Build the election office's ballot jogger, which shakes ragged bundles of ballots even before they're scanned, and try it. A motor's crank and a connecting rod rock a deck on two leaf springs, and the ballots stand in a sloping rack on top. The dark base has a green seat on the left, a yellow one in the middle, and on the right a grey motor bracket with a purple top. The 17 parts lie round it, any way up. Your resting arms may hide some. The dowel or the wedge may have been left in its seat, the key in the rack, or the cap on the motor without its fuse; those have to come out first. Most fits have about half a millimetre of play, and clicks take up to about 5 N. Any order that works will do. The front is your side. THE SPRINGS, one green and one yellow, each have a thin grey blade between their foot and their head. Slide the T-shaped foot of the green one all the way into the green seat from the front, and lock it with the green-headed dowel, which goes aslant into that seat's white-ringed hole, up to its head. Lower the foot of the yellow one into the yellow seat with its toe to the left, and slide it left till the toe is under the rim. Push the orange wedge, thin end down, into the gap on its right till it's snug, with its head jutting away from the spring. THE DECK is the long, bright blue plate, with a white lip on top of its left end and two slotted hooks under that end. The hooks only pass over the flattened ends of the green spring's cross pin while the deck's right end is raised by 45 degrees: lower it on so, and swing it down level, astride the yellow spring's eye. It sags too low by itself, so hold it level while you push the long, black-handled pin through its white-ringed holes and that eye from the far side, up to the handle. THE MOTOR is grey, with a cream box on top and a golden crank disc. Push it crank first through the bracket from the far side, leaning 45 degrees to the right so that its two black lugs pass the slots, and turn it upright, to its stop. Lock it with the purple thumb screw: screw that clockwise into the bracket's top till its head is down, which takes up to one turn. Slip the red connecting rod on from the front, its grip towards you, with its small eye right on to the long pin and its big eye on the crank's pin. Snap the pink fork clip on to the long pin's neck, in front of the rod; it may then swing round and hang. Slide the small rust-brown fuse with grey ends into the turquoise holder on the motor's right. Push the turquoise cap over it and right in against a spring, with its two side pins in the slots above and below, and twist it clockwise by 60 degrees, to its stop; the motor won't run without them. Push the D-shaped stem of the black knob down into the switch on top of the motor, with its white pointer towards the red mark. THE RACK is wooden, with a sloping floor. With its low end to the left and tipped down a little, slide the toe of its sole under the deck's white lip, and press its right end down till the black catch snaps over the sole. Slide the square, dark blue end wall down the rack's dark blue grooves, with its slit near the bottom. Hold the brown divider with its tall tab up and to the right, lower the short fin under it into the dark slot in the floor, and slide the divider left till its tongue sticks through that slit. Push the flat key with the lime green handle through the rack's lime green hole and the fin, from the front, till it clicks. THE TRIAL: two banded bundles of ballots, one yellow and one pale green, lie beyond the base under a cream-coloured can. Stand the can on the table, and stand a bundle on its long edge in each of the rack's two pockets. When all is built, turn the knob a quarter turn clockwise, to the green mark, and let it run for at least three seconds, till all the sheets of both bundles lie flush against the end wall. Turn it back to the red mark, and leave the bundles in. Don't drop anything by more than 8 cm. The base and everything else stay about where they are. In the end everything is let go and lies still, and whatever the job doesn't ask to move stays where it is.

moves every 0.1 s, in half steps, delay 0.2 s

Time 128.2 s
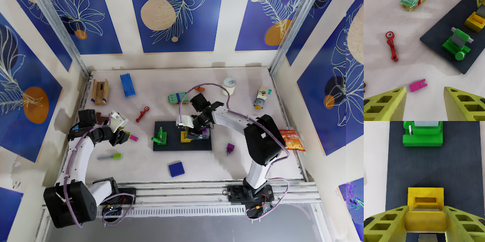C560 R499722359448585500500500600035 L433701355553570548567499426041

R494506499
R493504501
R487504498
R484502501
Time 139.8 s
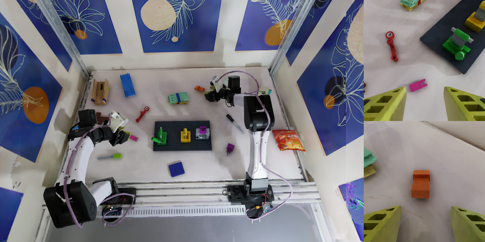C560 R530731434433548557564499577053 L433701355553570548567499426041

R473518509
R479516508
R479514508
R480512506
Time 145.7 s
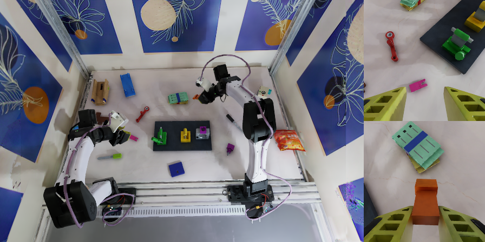C560 R518714408447581527552506586023 L433701355553570548567499426041

R501414385491472454490
R503438391493472455490
R507458393493472455490
R509464398496472454490
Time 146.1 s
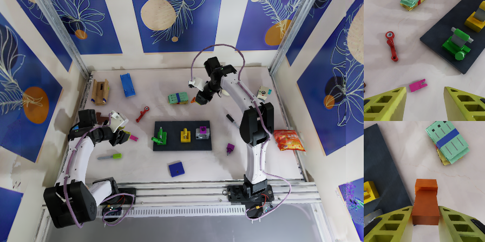C560 R514702394461591514539503592023 L433701355553570548567499426041

R509462402499470455490
R509462407501470456490
R508462409503470457490
R509462411505468458490
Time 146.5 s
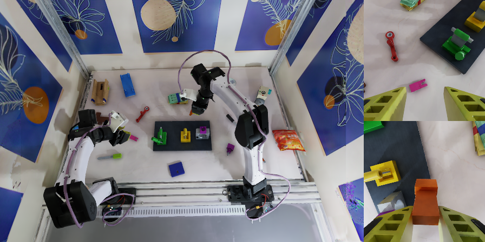C560 R511704379479598501523504597023 L433701355553570548567499426041

R505466420506470463490
R503472428507472466490
R505486447508478475490
R508500460507484481490
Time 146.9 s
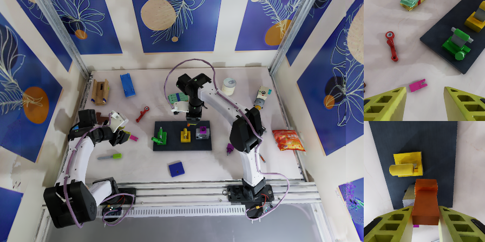C560 R507705367496600498507503600023 L433701355553570548567499426041

R512512475506492487490
R509518486506496492490
R506530487504498491490
R506540487501498489490
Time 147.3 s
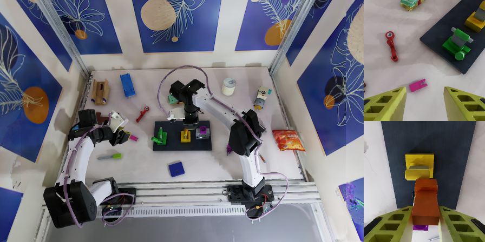C560 R505706362500600500499500600023 L433701355553570548567499426041

R506544487500498487490
R506550487496498485490
R507554486495498482490
R510560485493498481490
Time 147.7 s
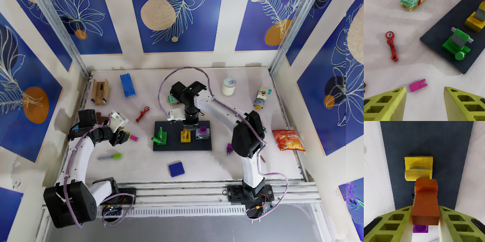C560 R504706362498600503499497600023 L433701355553570548567499426041

R510564483493500481490
R514568480490500480490
R517572477489498477490
R518572480489500477490
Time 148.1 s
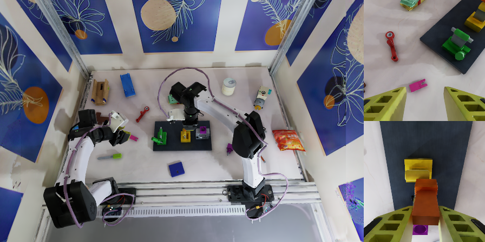C560 R503706362496600504498496600023 L433701355553570548567499426041

R518570480489500477490
R518568480489500477490
R518568480487500476490
R518568480487500476490
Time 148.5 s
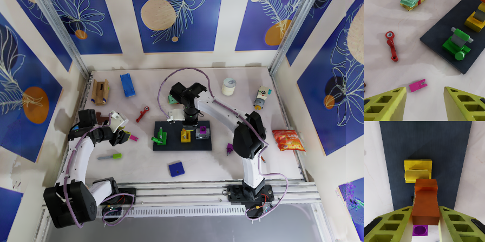C560 R503706362496600505498495600023 L433701355553570548567499426041

R518568480487500476490
R519570478487500476490
R519570478488500474490
R518570480487500476490
R518568480487500476490
R519570478487500476490
R521570479487500476490
R520570481487500476490
R518568480487500476490
R500500500500500500490
hold
R501506498
R502506496
R502506496
R506504496
R512502494497502496490
R520498492495502491490
R527494486493502488490
R531490481493502483490
R535488477491502478490
R533490478491502476490
R530490483493502477490
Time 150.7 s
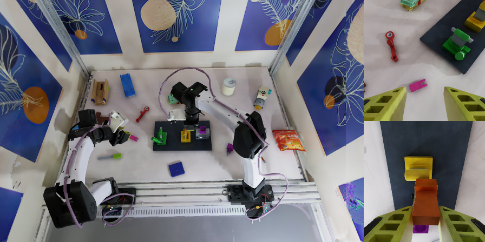C560 R505706361497600503499497600023 L433701355553570548567499426041

R520494490498502481490
R512496494502500486490
R508504497505500489490
R505510498504502491490
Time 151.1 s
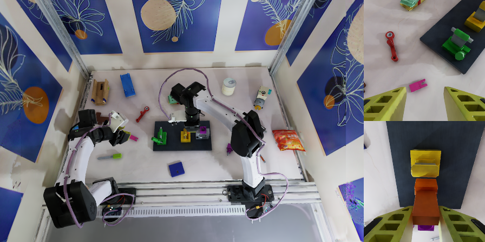C560 R507708360502600498498502600023 L433701355553570548567499426041

R504518500504502491490
R502522501504502491490
R499524502506502492490
R499522502506502492490
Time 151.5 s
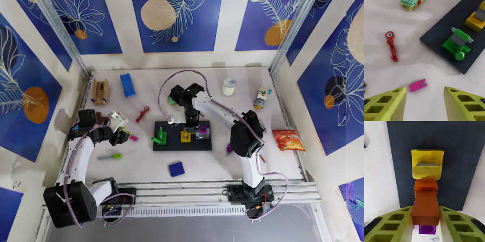C560 R507710359504600498498502600023 L433701355553570548567499426041

R501516503505504494490
R501512503505504494490
R501514503505504494490
R502512501506504492490
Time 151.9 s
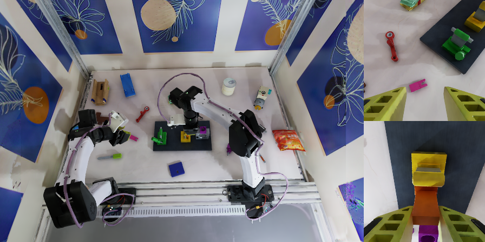C560 R506713359504600498497503600023 L433701355553570548567499426041

R504512502504504491490
R504510500504504491490
R504506500504504491490
R507502499504504491490
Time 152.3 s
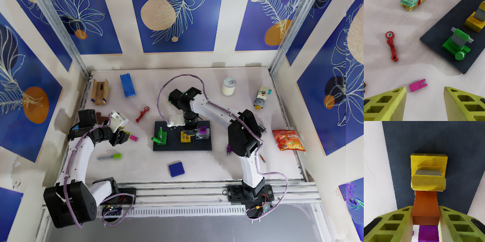C560 R505715358504600497497503600023 L433701355553570548567499426041

R507500499504504491490
R507500499503504493490
R507500499504504491490
R506500501504504491490
R506500501503502493490
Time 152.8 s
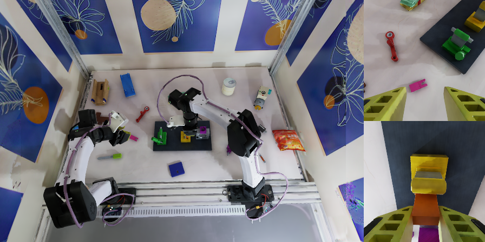C560 R505716358505600497497503600023 L433701355553570548567499426041

R506498501503502495490
R506496501
R505496498
R504496497
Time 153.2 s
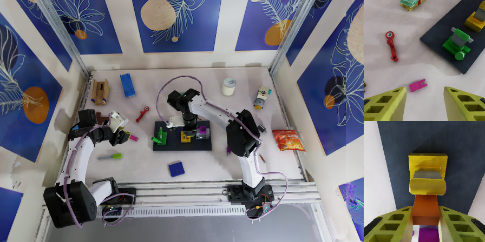C560 R506716359507600499499501600023 L433701355553570548567499426041

R504496497
R502496496
R502496496
R500498496
R500500496
R497502496
R497504496
R497506496
R497508496
R499508497
R499510497
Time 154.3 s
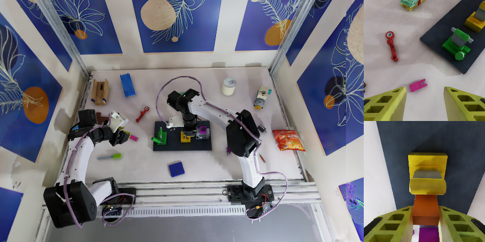C560 R506716358508600500499501600023 L433701355553570548567499426041

R501512498
R500512500
R497512501
R497510501
R497512501
R496514503
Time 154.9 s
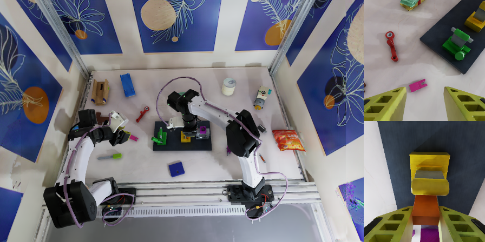C560 R506717358509600499499501600023 L433701355553570548567499426041

R495512502
R494512504
R494514504
R493514506
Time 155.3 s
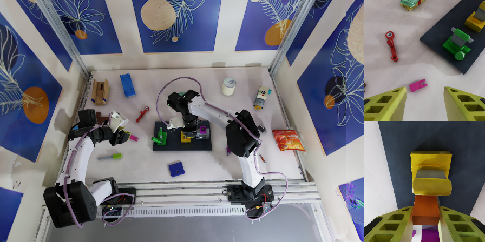C560 R506717358509600498499502600023 L433701355553570548567499426041

R492516507
R490516506
R490516506
R490516506
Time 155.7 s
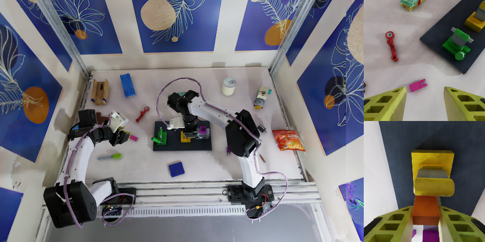C560 R507718357510600498499502600023 L433701355553570548567499426041

R490514506
R489512508
R489512508
R489512508
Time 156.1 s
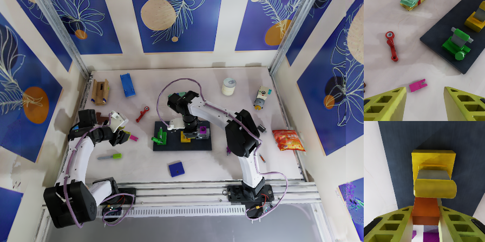C560 R507718357510599498499502600023 L433701355553570548567499426041

R489512508
R489512508
R493510506
R493510506
R493510506
R493510506
R493510506
R493510506
R493510506
R493510506
R493510506
R493510506
R493510506
R494508504
R496504505
R496502505
R498498504
R498492504
R501488503
R501484503
R497482505505500504490
R499478506505500504490
R496476509505500504490
R495474511505500504490
R494474513506500507490
R491474514506500507490
R491474514506500507490
R493474514506500507490
R491474514506500507490
R491472514506500507490
R494476513505500504490
R499482506
R504490500
R506494496
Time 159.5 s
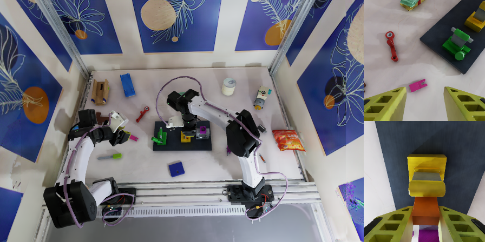C560 R505716359507600501499500600023 L433701355553570548567499426041

R506496496
R506496496
R506496496
R504496495
R504496497
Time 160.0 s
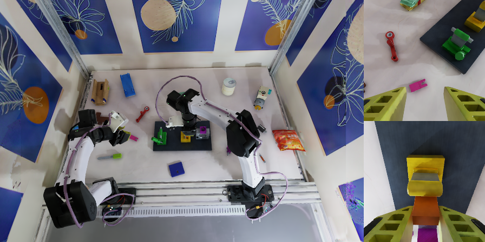C560 R505716359507600501499500600023 L433701355553570548567499426041

hold
hold
hold
hold
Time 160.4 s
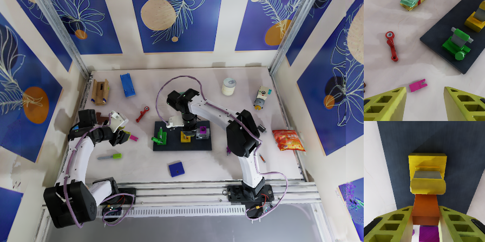C560 R505715358508600500499500600023 L433701355553570548567499426041

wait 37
R500502500
R502504501
R502504501
R502506501
R504506500
R504508500
R504510502
R504512500
R503514499
R503516499
R502516501
R502516501
R501516503
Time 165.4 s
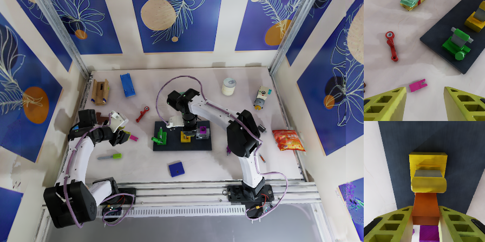C560 R506715358508600500498500600023 L433701355553570548567499426041

R502518501
R501518503
R502518501
R501516503
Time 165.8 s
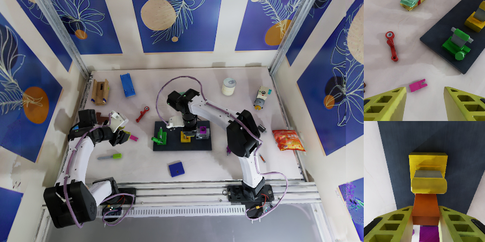C560 R506716358508600500498500600023 L433701355553570548567499426041

R501518503
R501518503
R502518501
R502518501
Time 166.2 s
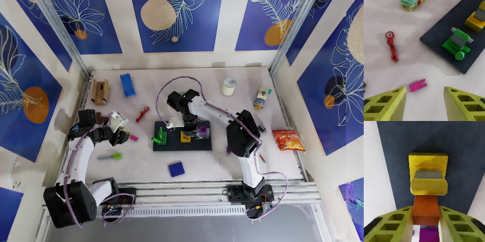C560 R506716358508600500498500600023 L433701355553570548567499426041

R501518503
R501518503
R501520503
R502522501
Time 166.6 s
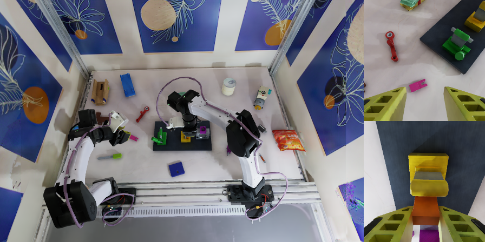C560 R506717358508600500498500600023 L433701355553570548567499426041

R502522501
R502520501
R502518501
R502518501
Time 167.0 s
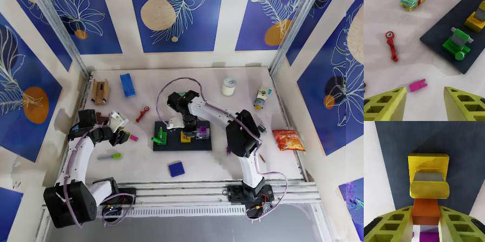C560 R506718358508600500498500600023 L433701355553570548567499426041

R502516501
R502516501
R501512503
R499508502
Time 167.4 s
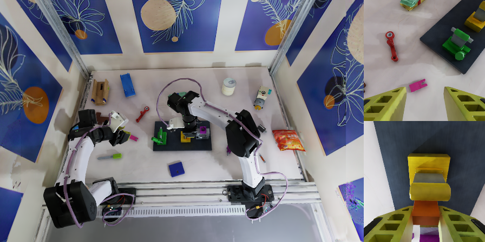C560 R506719358508600500498500600023 L433701355553570548567499426041

hold
hold
hold
hold
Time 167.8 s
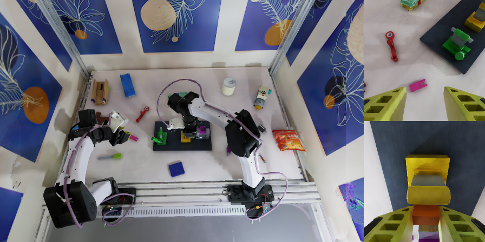C560 R506720358507600500499500600023 L433701355553570548567499426041

hold
R500502500
R498504499500500500490
R496508500
R496512500501498503490
R495514497500498500490
R495518496
R498516495496498498490
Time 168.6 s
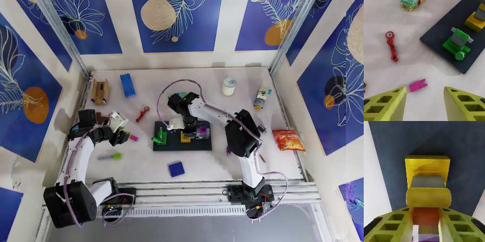C560 R506721358507600501498500600023 L433701355553570548567499426041

R502522492495498496490
R503524488494498495490
R504530486492498494490
R506530487490498493490
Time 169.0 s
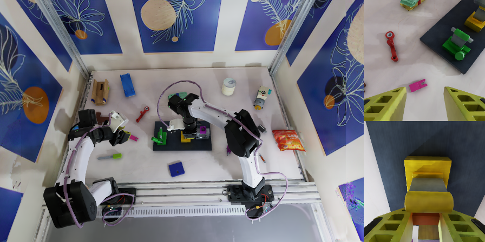C560 R506722359507600501498499600023 L433701355553570548567499426041

R507530486491498491490
R504526486492498494490
R503524488494498495490
R502516492495500496490
R500508496496498498490
R499506497498500499490
R497502496
R495502496
R497502496
R497502496
R497502496
R497502496
R497502496
R497502496
hold
R501502498498500499526
R502500496498500499526
R505498494496500498523
R507494490
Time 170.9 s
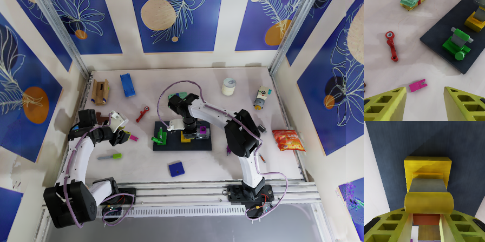C560 R506722359507600501498499600037 L433701355553570548567499426041

R509482486495498496500
R510468483494498493500
R508448484496498494500
R502434487
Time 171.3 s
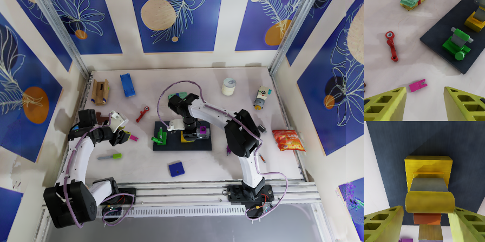C560 R506722358508600500498500600048 L433701355553570548567499426041

R495440491498498499500
R493450492500498500500
R498470490
R502484487
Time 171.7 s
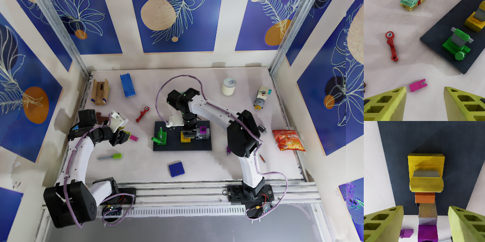C560 R505714359507600501498499600048 L433701355553570548567499426041

R502492486
R502494487
R501494489
R499492488
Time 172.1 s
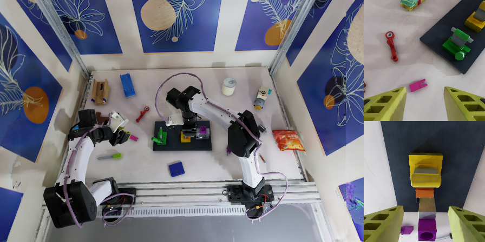C560 R505712359507600501498499600048 L433701355553570548567499426041

R500494491
R500494496
hold
hold
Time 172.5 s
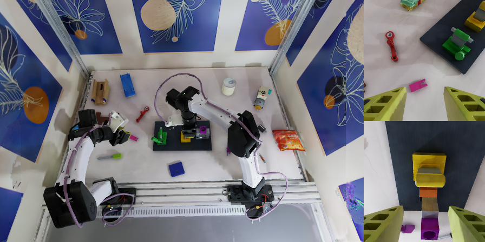C560 R505711358508600500497500600048 L433701355553570548567499426041

hold
hold
hold
R502494501500506509500 L491502518496490503540
R504488500499512515500 L483502536493480506540
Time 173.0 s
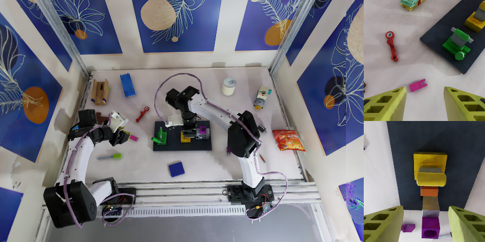C560 R505711357508600500497500600048 L433701355553570548567499426041

R520474501498520523500 L475500566489468508532
R529464496499526530500 L468492591490460511512
R528466502499526530500 L467486593497462512506
R528464502500528533500 L467484597498458513500
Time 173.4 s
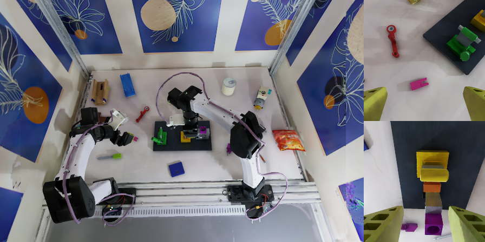C560 R507709356504600499500501600048 L432703358549574546572495431089

R526468501501528536500 L468486600499456511500
R527472499500526533500 L471484599499458511500
R528464502503526535500 L468484604502456510500
R527460504504526537500 L467482606505454509500
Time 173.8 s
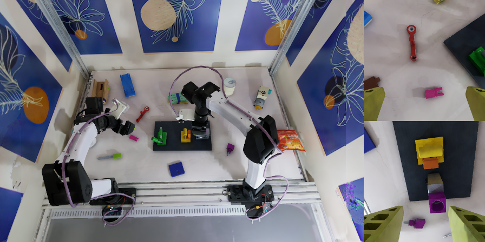C560 R515702356492600499513502599048 L429703370538579549582496443092

R525466503503524535500 L470482601506458507500
R527466508507524537500 L469484603510458507500
R525468512508524539500 L469484607512456508500
R523472513509522537500 L472484602513458506500
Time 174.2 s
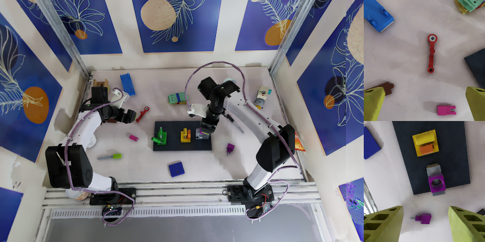C560 R522695355480598502525504597048 L426703383526581553591497459092

R525478518514522540500 L472490606515456505500
R524488520518520542500 L471496608518454504500
R523494522520518538500 L472500606518456504500
R526502525524518538500 L472506606520456505500
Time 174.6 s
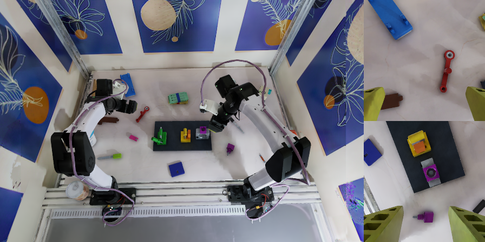C560 R530691354467594508537505593048 L424704396516581557597499474092

R526508528528516538500 L471508608522454504500
R527514526528514535500 L471506603522458504500
R531512528532512535500 L471510603523456502500
R534512527535512534500 L470512605523454502500
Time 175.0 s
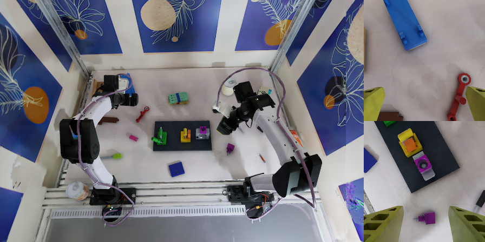C560 R538693354457588518549506587048 L422709408504579561600501491092

R533512524535510530500 L472510597523456502500
R534510523536510526500 L473514598524458500500
R536512522537510524500 L473516598524458500500
R533512518534508521500 L473512594524460500500
